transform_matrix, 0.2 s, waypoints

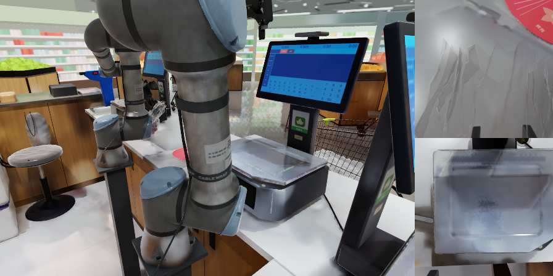R 361 -236 549, 12 1 -99, 4 -100 -1, 87. L 336 549 157, 27 -54 -80, -79 -59 13, 36. Camera -193 -830 522, 51 79 -35, 84 -55 -1
right matrix: 0.992 0.040 0.124 0.361 0.039 -0.999 0.010 -0.236 0.124 -0.005 -0.992 0.549; gripper: 0.087
left matrix: 0.545 -0.795 0.266 0.336 -0.601 -0.592 -0.537 0.549 0.584 0.132 -0.801 0.157; gripper: 0.036

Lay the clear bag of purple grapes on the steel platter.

left matrix: 0.400 -0.812 0.425 0.325 -0.464 -0.579 -0.670 0.563 0.790 0.070 -0.609 0.187
